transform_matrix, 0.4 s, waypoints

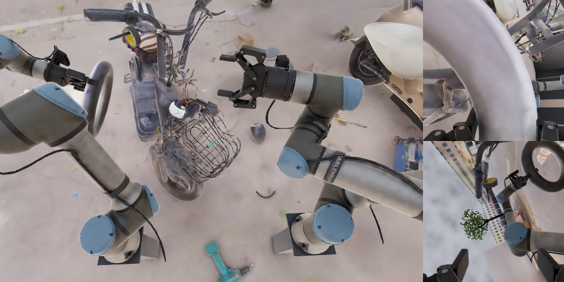R 304 -24 1059, 28 96 -3, -35 7 -94, 87. L 561 462 777, -10 -91 -39, -30 -35 89, 65. Camera -113 4 1463, 50 0 -87, -4 -100 -2
right matrix: 0.895 -0.345 0.281 0.304 -0.274 0.072 0.959 -0.024 -0.351 -0.936 -0.030 1.059; gripper: 0.087
left matrix: 0.948 -0.303 -0.098 0.561 -0.206 -0.349 -0.914 0.462 0.243 0.887 -0.393 0.777; gripper: 0.065

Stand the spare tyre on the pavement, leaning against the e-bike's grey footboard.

right matrix: 0.895 -0.345 0.281 0.304 -0.273 0.072 0.959 -0.024 -0.351 -0.936 -0.030 1.058
left matrix: 0.967 -0.247 0.060 0.683 -0.037 -0.371 -0.928 0.508 0.251 0.895 -0.368 0.611; gripper: 0.026
